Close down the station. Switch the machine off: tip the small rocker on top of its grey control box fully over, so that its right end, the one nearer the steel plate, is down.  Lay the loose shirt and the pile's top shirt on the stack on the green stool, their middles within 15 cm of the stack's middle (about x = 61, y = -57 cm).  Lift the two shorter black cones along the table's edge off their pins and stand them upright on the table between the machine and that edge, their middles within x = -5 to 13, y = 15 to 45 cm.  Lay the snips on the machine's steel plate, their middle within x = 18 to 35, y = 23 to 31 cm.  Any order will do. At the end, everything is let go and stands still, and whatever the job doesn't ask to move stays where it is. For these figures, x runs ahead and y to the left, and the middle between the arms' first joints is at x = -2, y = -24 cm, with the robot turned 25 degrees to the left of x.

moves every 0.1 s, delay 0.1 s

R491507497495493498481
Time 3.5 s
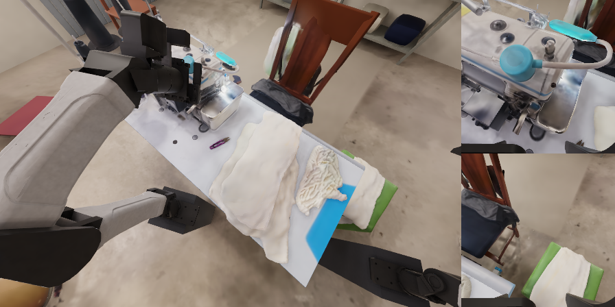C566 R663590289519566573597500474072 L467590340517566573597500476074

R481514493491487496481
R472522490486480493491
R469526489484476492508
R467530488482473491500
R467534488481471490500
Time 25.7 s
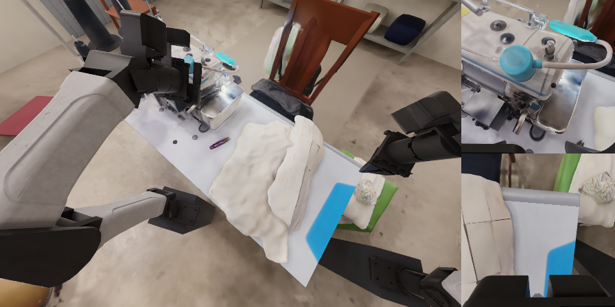C566 R601606282513596523581503442000 L467590340517566573597500476074

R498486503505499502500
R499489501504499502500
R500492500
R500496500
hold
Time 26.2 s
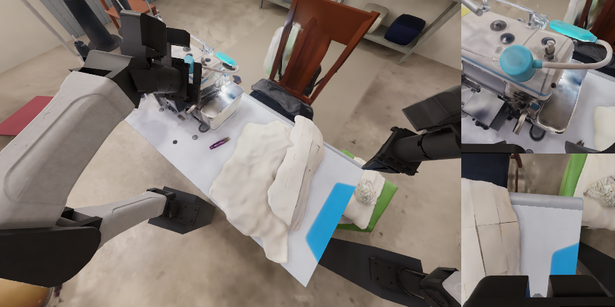C566 R600603283511596527582507443000 L467590340517566573597500476074

hold
hold
R488511491504499503539
R476522483508497505539
R469533468509496506531
R466540462509496506509
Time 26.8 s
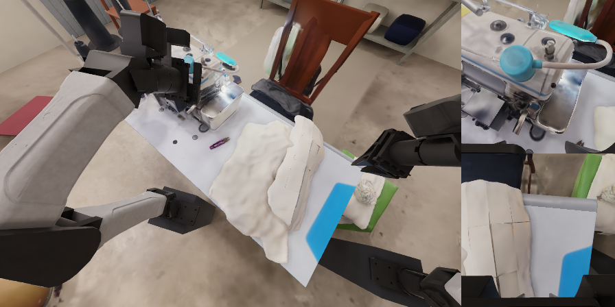C566 R593606282502592540584520449042 L467590340517566573597500476074

R469546462508498505500
R473549464508500505500
R478551467507501503500
R483552469506502502500
R493548478503504500500
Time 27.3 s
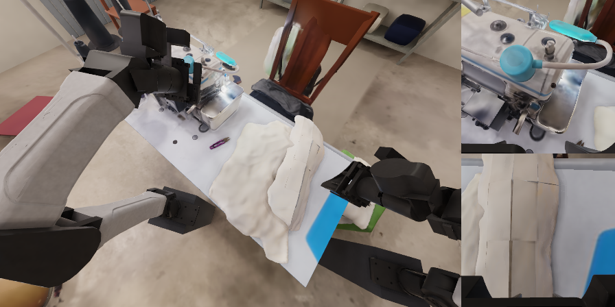C566 R577623269486583554584539462038 L467590340517566573597500476074

R502544484500505497500
R508531491498505496500
R509523493497505496500
R508520494497504496500
R508520494497503496500
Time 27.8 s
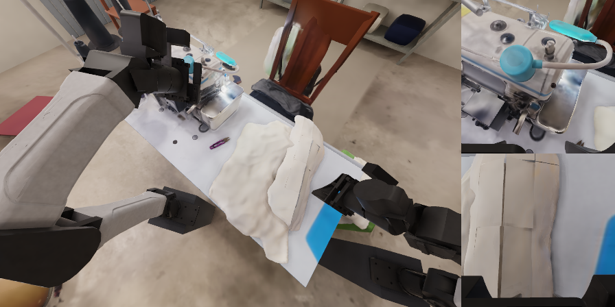C566 R575629267486581557582541461038 L467590340517566573597500476074

R508520493497502495500
R508520493497502495500
R507517494497502496500
R504511496498501497500
R502504499
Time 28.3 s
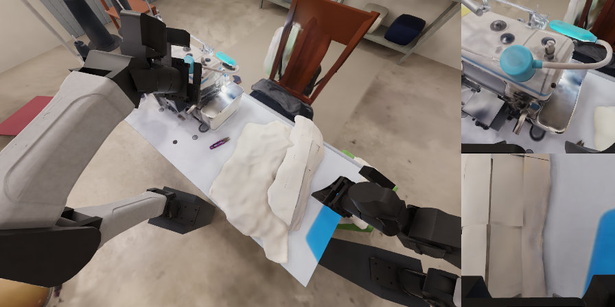C566 R577633265490583555583538459038 L467590340517566573597500476074

hold
hold
hold
R501508501
R501515503498500499500
R502522503
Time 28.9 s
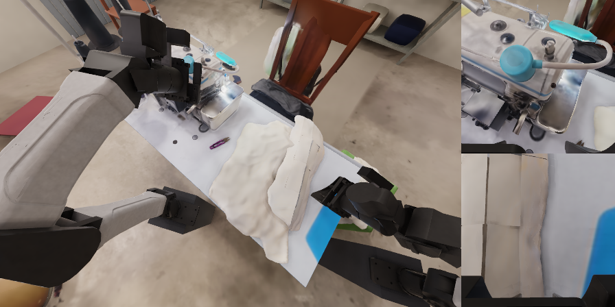C566 R577635265490583555583537458038 L467590340517566573597500476074

R502524502
R503523502498500499500
R503522502
R503519502
R504518500
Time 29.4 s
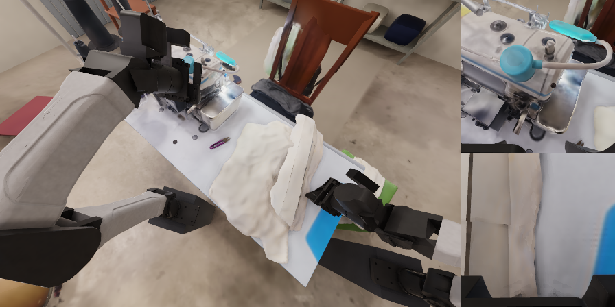C566 R576643267491583555583537458038 L467590340517566573597500476074

R506516499
R506516498497500499500
R506516498497501499462
R506516499497501499462
R503512501497501501476
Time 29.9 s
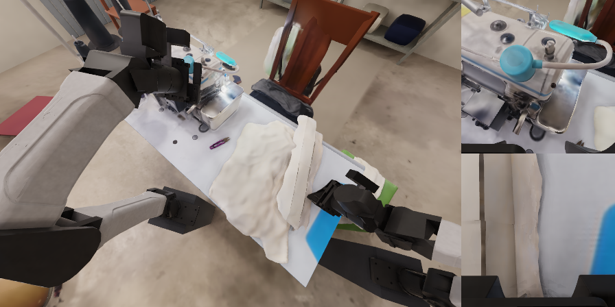C566 R577643267491582556584537459014 L467590340517566573597500476074

R505512497496501500487
R505510496496500499489
R504510496496500499489
R504510496496500500490
R504510496496500500490
R504510496496500500490
R504510496496500500490
R504510496496500500490
R504510496496500500490
R504510496496500500490
R504510496496500500490
R504510496496500500490
R506501495495500499490
R508493495494500498490
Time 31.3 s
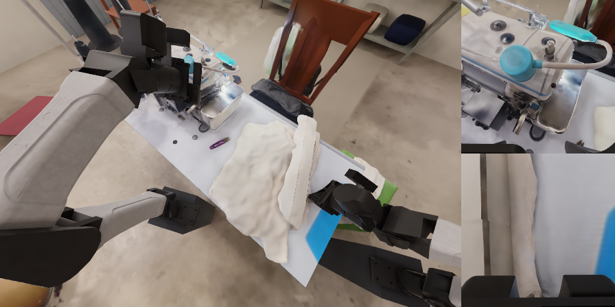C566 R577644267491583556583537459010 L467590340517566573597500476074

R508483496494500498490
R506473498495499499490
R504462502496498500490
R499451508497498502491
R495440515499497503491
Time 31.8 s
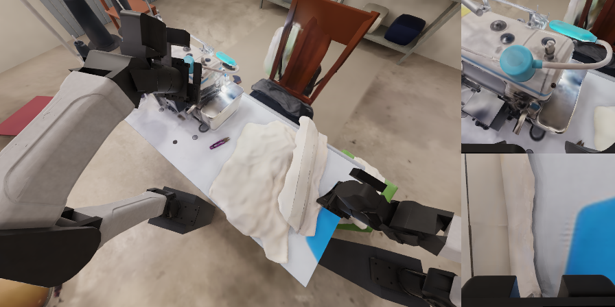C566 R584640262503590543586520454009 L467590340517566573597500476074

R493434518500497505491
R493438519500497505491
R495445516500497505491
R494461513501497505492
R493476509502497505492
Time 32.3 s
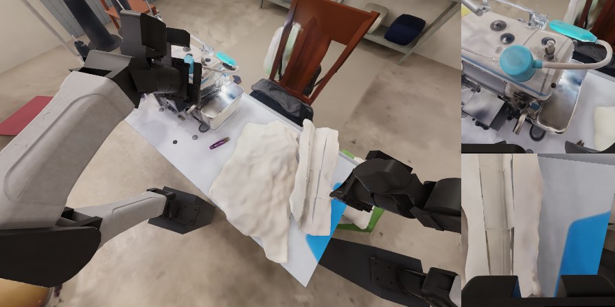C566 R584622266503592539587516453008 L467590340517566573597500476074

R494486506502498504492
R495489504501498504492
R495489504501498504492
R495489504501498504492
R496489503501498503492
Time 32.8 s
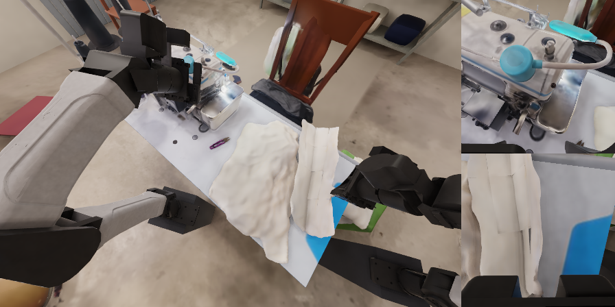C566 R584620267502592539587518454008 L467590340517566573597500476074

R497492502501499503492
R499495501
R500496501
R500496501
R499496501
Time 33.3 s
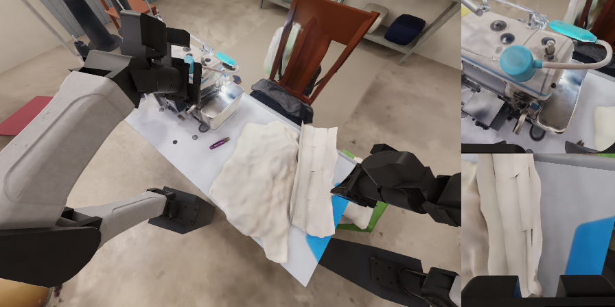C566 R583619268500592539587519455008 L467590340517566573597500476074

R499496501
R499497501
R499498501
hold
hold
hold
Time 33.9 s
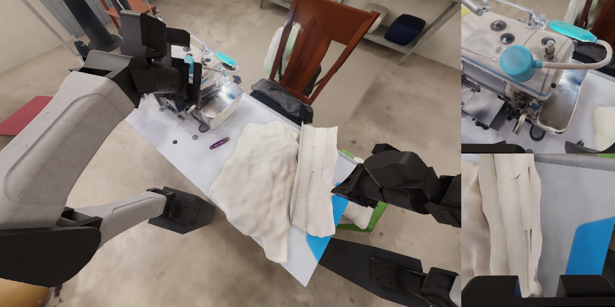C566 R583618268499592539587520455008 L467590340517566573597500476074

R506487506499500500492
R513475511498500499492
R522466519497499499492
R527465523497498498492
R535470527497498496493
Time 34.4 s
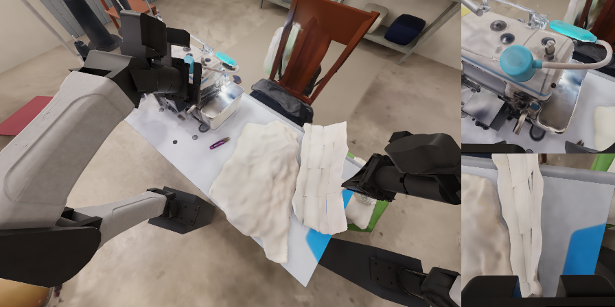C566 R589606273498592538586521453008 L467590340517566573597500476074

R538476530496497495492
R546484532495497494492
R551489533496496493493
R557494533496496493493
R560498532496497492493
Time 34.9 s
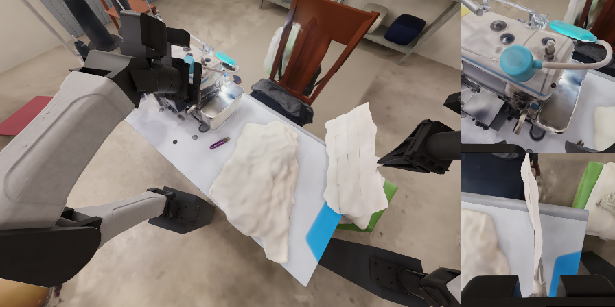C566 R609592287502592539585519451000 L467590340517566573597500476074

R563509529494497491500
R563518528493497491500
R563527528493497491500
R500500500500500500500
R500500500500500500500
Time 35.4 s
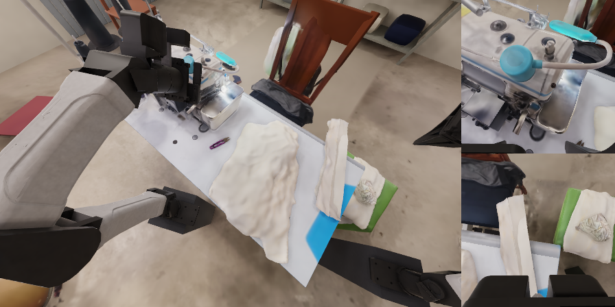C566 R634591298511591539584513447000 L467590340517566573597500476074

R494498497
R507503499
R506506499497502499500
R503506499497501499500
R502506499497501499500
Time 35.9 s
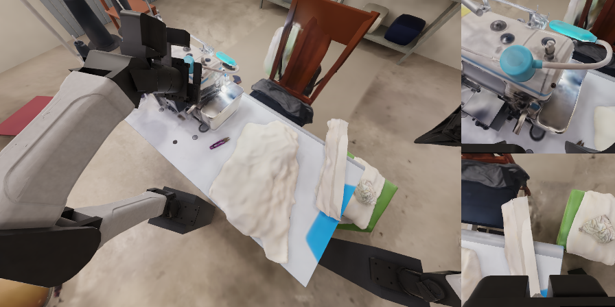C566 R630589298508590542585516449000 L467590340517566573597500476074

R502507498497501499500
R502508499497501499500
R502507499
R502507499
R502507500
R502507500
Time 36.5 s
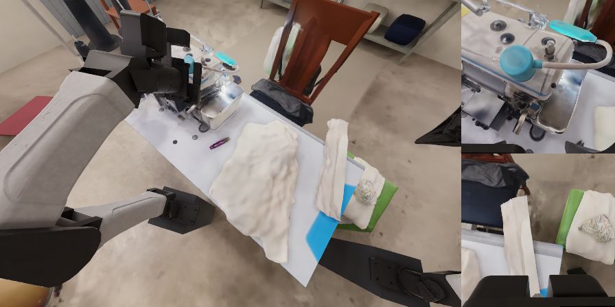C566 R631589297508591541585515449000 L467590340517566573597500476074

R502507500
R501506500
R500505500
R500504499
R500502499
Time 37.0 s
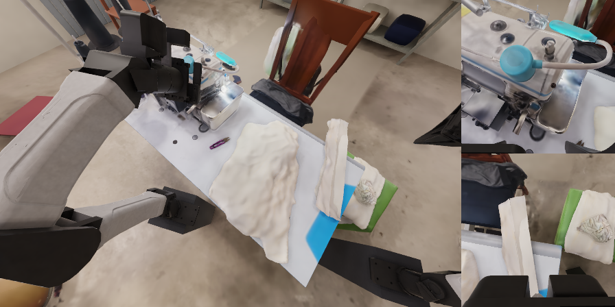C566 R631590298509591540584514448000 L467590340517566573597500476074

hold
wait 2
R506511505501499507540
R511522510502498514540
R516530512502496522540
R513529512503493526540
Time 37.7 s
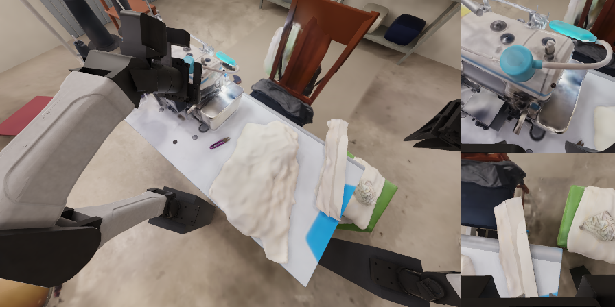C566 R638599301503592539580522445048 L467590340517566573597500476074

R508529514505491530527
R505533516506489532515
R501536515506488533500
R498535515508488533500
R493530515511488532500
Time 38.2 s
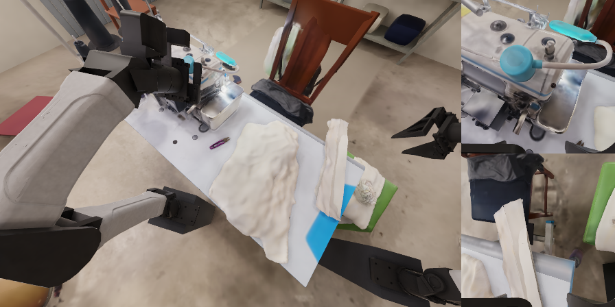C566 R647616308469584544568553449075 L467590340517566573597500476074

R491526514513489532500
R489524512515490532500
R488523511515490532500
R486523508514491530500
R484522508514492528500
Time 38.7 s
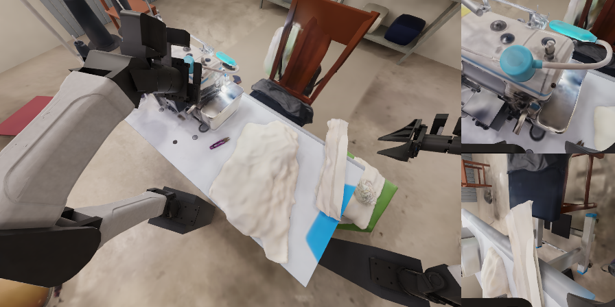C566 R647632315439558554547581466075 L467590340517566573597500476074

R481521505512493526500
R479520503509495525500
R479518500505496522500
R478515497500497519500
R482506496497497514500
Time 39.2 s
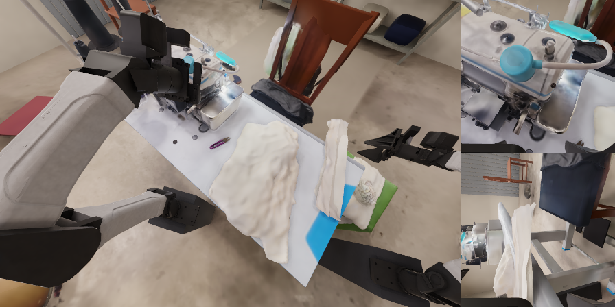C566 R643644319427532560528595484075 L467590340517566573597500476074

R486499496496497510500
R490494498498497506500
R493494499500498504500
R493496499501498503500
R494496499501498502500
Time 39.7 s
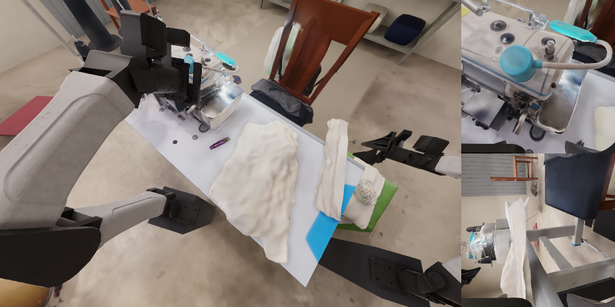C566 R641645318424528559521596481075 L467590340517566573597500476074

R494497499
R496498500
R498499500
hold
hold
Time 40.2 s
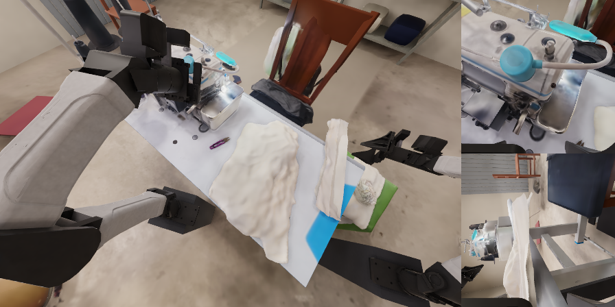C566 R639644318423527558520596482075 L467590340517566573597500476074

hold
R492500506501500500500
R483500511502499501500
R475501514500499503500
R473505514497500504500
R474508515495502504500
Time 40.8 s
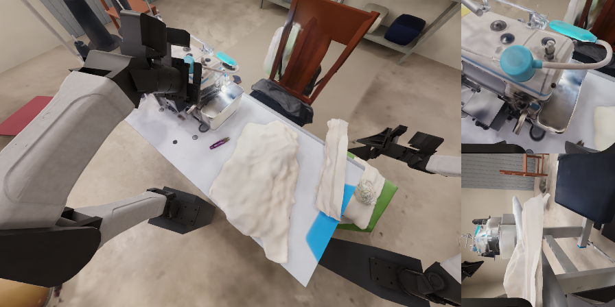C566 R632642322421522557521597491075 L467590340517566573597500476074

R476509517495503504500
R481509516494504503500
R485509515494504502500
R494505513496504501500
R500501512499504500500
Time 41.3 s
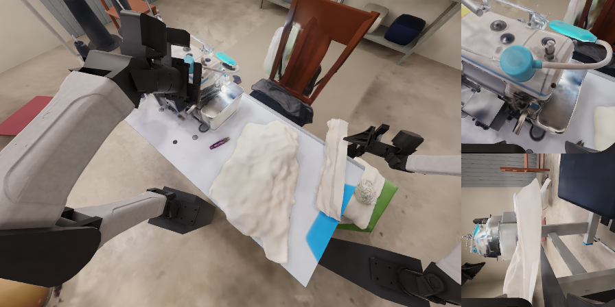C566 R622646325420521556516598486075 L467590340517566573597500476074

R504499512500503499460
R505498511501503499460
R504499510501503498460
R504501508501503498462
R504504506500503498480
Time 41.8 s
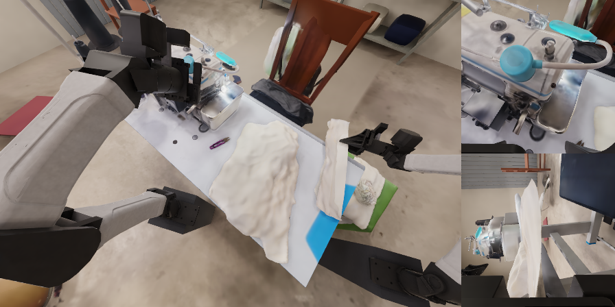C566 R622644327419520556515598486013 L467590340517566573597500476074

R504506505500503497487
R504506505500503497489
R503506504501503497489
R503505504501502497489
R502505503501502498490
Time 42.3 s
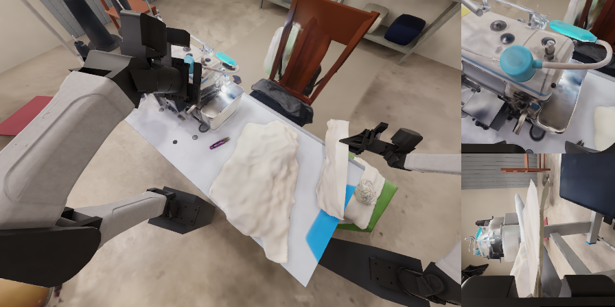C566 R622644327419520556515598486011 L467590340517566573597500476074

R502505503501502498490
R502505503500502498490
R501505502
R501505502
R502505502
R502505502
R501505501
R501499502501502500490
R502494502
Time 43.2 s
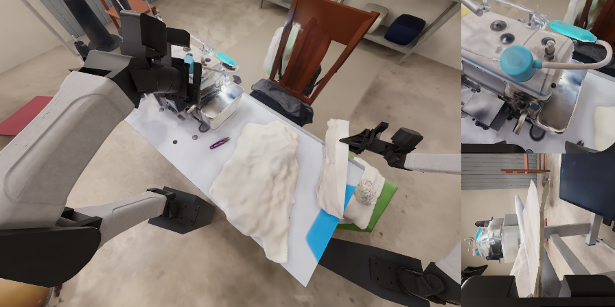C566 R623644328420520557516598487011 L467590340517566573597500476074

R502487501501501502490
R501479499501500504490
R502470499502500505490
R502461498502499506490
R503452497502498507490
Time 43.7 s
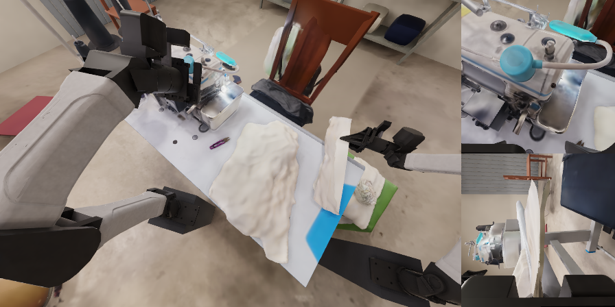C566 R624643330423520561516598488011 L467590340517566573597500476074

R504441496503498507490
R505436496504497507490
R504434495505496507490
R501445493504495507490
R499456491503494506490
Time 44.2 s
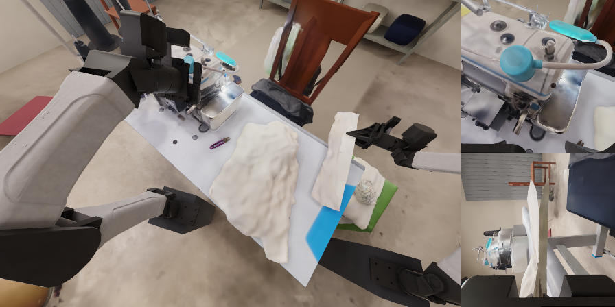C566 R626634333425517564513599489011 L467590340517566573597500476074

R498463490502494505490
R498464490502494505490
R498464490502494505490
R498464490503493505490
R497467490503493504490
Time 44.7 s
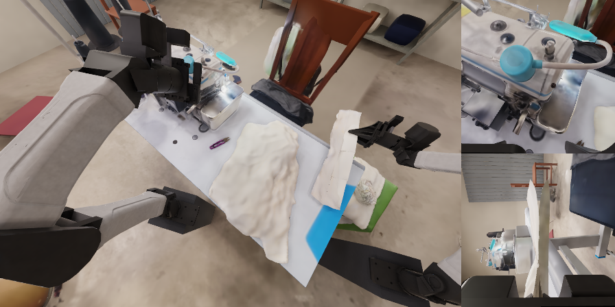C566 R626630333425515564511599489011 L467590340517566573597500476074

R497475490502494503490
R496486492501495502490
R497496494499497502490
R498503496
R499504499
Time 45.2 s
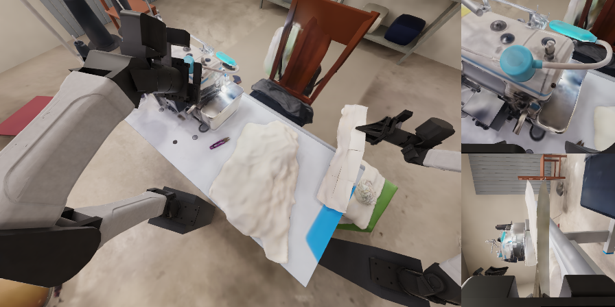C566 R625623330421512560508599492011 L467590340517566573597500476074

R500503501
R501502501
R501502501
R500503501
R501502501
R500502501
R501502501
R500502501
R500502501
R500502501
R500502501
R500502501
R500502501
R500502501
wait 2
R506490500
R513479500500501499490
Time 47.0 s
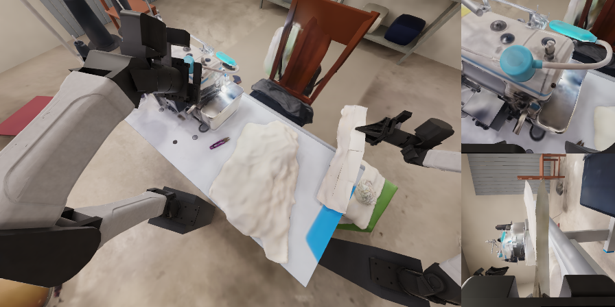C566 R626624330421512560508599490011 L467590340517566573597500476074

R520465500501502499490
R524447502506502497490
R528434501510503496490
R531430499512502495490
R537437494510503496490
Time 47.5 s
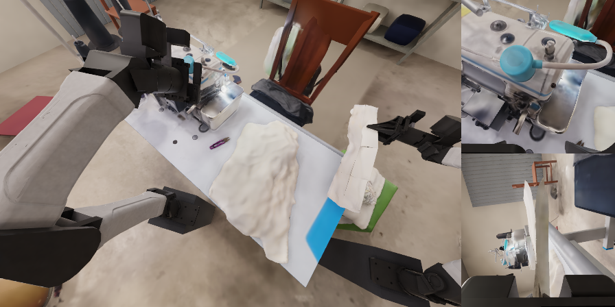C566 R636615330426516565506598482011 L467590340517566573597500476074

R541445490508503496490
R546453485507505496490
R548456482509505495490
R550461480509505495490
R551466478509505495490
